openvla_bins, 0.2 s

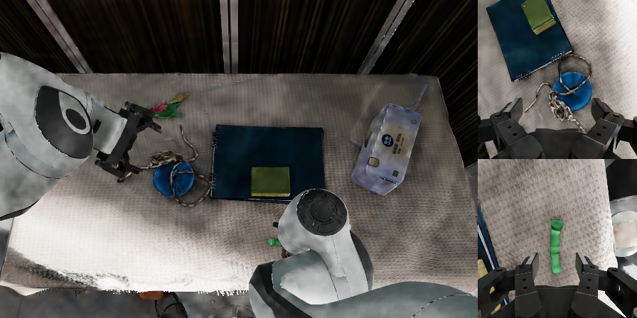R 115 194 773, 0 37 93, -23 91 -36, 47. L -193 -20 713, 41 27 87, -43 90 -8, 85. Camera 851, 1 -37 -93

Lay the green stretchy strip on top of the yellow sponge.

127 133 144 128 127 127 141 128 128 128 128 128 128 255
